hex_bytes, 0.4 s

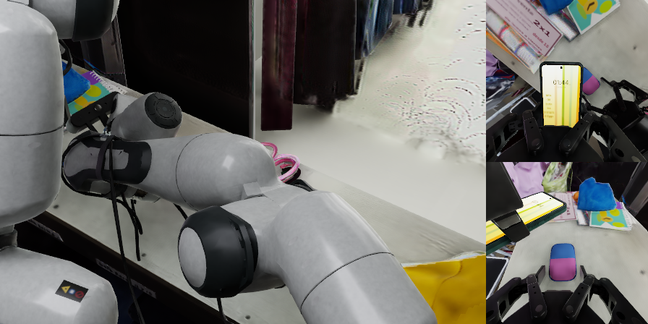R -318 881 1018, -54 72 44, 64 1 77, 76. L -406 796 990, 0 100 -1, 100 1 9, 81. Camera 898, 0 65 76, 100 0 0

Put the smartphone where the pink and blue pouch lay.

80C7FE8017FC8137FA0007FF7FB8038008008008C1
